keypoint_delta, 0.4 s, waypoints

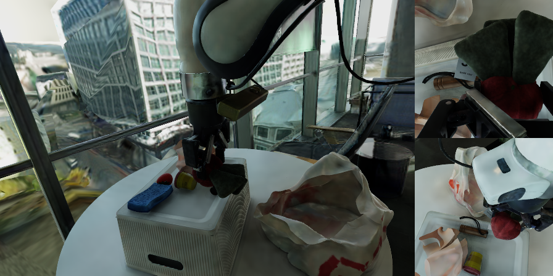R -17 235 449, -2 100 9, -57 6 -82, 69. Camera 498, -4 34 94, 99 11 0

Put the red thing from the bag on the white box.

R438508500459500477532498530
